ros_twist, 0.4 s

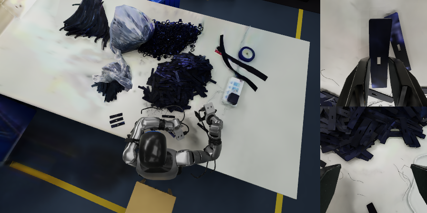R 290 -281 155, 71 30 -64, 35 -93 -5, 82. L 193 -111 41, 0 0 -100, -38 92 0, 20. Camera -14 -26 1133, 32 0 -95, -2 -100 -1

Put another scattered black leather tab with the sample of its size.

right_twist: {linear: {x: 0.000, y: 0.000, z: 0.000}, angular: {x: 0.00, y: 0.00, z: 0.00}}
right_gripper: {position: 0.082}
left_twist: {linear: {x: 0.040, y: 0.268, z: 0.014}, angular: {x: 0.00, y: 0.00, z: 1.00}}
left_gripper: {position: 0.006}
